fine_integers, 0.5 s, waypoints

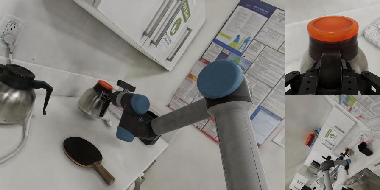R 796 131 174, 92 -8 -38, -9 -100 0, 24. Camera 52 648 430, 70 -69 -16, -52 -66 55
79585,13057,17411,25723,-1122,17183,2440

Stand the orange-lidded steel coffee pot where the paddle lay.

60379,9618,17445,25723,-1114,17202,33
